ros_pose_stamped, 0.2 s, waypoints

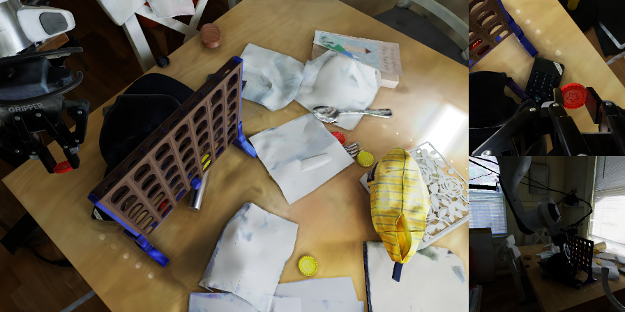R 518 65 143, 31 -26 -92, -63 -78 1, 30. Camera 838 71 548, -28 36 -89, 78 62 1
pose: {position: {x: 0.5185, y: 0.0649, z: 0.1435}, orientation: {x: 0.923, y: -0.324, z: 0.192, w: 0.075}}
gripper: {position: 0.0303}

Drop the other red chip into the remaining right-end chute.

pose: {position: {x: 0.5562, y: 0.0764, z: 0.1949}, orientation: {x: 0.910, y: -0.248, z: 0.327, w: 0.064}}
gripper: {position: 0.0004}
